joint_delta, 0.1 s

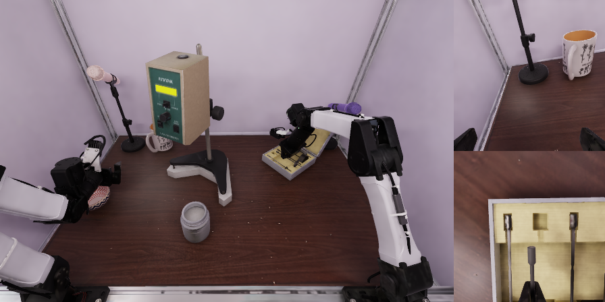R joints 14 136 117 -53 -9 -24, 511 -244 60, 25 21 -94, 63 -78 -1, 3. L joints 2 83 18 53 -4 12, 379 423 141, 97 11 -22, 6 -98 -21, 94. Camera -166 -3 641, 77 0 -63, 0 -100 0

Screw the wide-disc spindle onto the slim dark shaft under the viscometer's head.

R523381352647417490497 L503492497496542502500
